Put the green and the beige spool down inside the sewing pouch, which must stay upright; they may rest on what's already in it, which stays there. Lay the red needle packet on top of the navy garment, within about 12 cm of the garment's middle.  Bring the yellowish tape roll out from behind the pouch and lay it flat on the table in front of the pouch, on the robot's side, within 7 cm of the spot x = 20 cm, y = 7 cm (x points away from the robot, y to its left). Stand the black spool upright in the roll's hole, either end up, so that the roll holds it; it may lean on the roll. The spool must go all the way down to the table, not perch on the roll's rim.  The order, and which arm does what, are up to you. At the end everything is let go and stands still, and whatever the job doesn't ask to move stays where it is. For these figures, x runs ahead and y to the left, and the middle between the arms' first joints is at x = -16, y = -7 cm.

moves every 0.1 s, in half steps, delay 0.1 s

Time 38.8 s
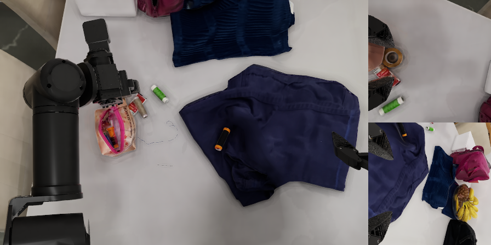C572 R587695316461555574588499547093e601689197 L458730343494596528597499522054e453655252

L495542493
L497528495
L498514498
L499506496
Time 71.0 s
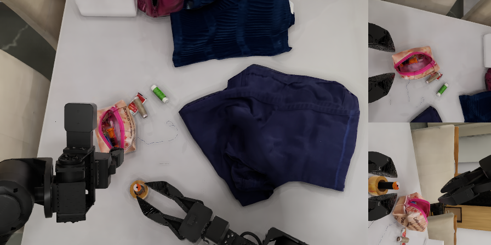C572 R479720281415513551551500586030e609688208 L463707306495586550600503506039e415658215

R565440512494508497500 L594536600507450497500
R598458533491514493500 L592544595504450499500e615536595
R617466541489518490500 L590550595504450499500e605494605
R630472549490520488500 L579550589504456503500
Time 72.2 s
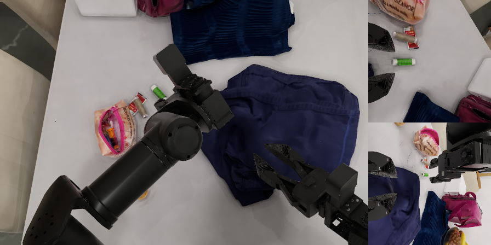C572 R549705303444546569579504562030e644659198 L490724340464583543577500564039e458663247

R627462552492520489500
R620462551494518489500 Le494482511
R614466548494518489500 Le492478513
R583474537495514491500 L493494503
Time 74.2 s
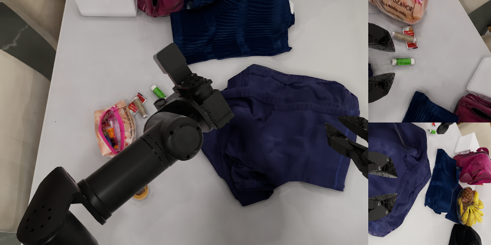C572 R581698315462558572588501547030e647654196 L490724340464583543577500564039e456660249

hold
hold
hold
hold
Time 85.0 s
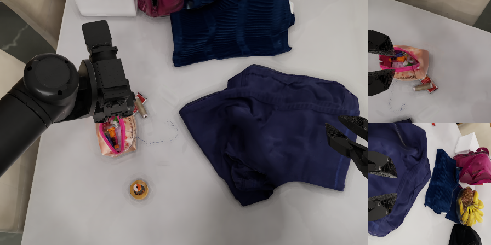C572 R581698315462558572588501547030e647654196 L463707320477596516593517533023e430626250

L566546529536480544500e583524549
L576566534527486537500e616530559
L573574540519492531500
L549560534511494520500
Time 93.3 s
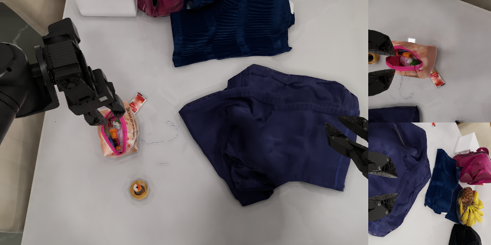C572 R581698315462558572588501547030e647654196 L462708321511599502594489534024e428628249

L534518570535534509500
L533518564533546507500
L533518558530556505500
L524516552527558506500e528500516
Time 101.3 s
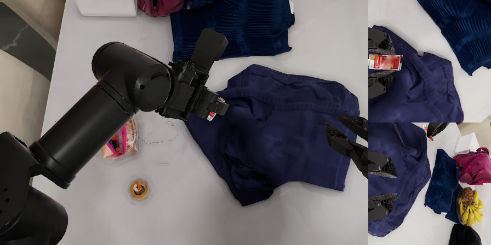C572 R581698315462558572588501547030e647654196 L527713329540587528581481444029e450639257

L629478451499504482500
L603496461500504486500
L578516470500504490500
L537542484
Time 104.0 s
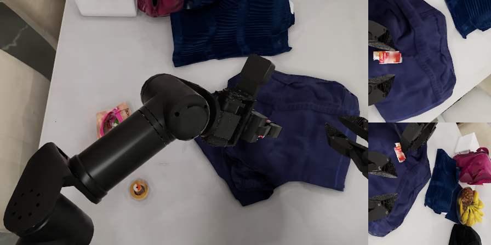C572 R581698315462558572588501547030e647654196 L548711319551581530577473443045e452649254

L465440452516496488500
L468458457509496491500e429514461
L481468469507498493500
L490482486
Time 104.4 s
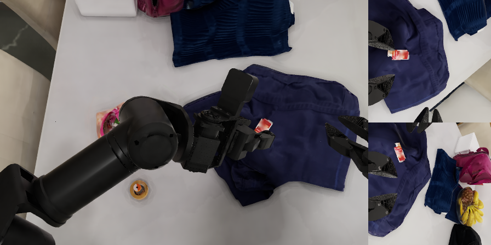C572 R581698315462558572588501547030e647654196 L543702312555575538577473442045e440652248

L495496493
hold
hold
hold
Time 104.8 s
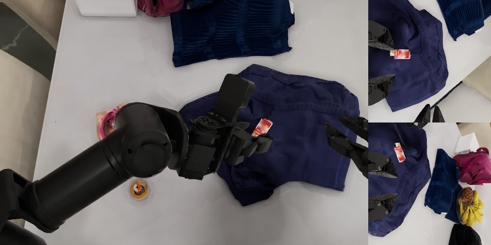C572 R581698315462558572588501547030e647654196 L542702311555574538577473442045e437652246

hold
hold
hold
hold
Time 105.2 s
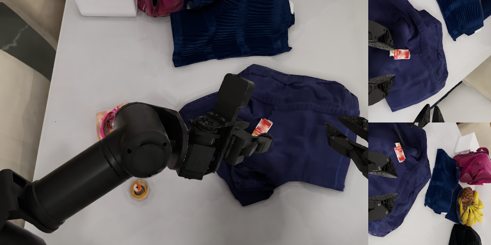C572 R581698315462558572588501547030e647654196 L542702311555574538577473442045e437652246

hold
hold
hold
hold
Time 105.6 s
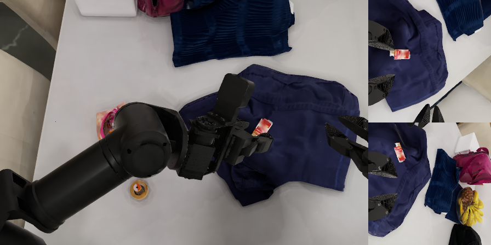C572 R581698315462558572588501547030e647654196 L542702311555574538577473442045e437652246

hold
hold
hold
hold
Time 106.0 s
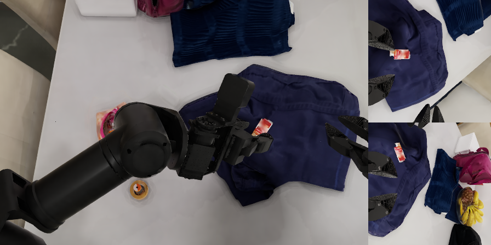C572 R581698315462558572588501547030e647654196 L542702311555574538577473442045e437652246

done
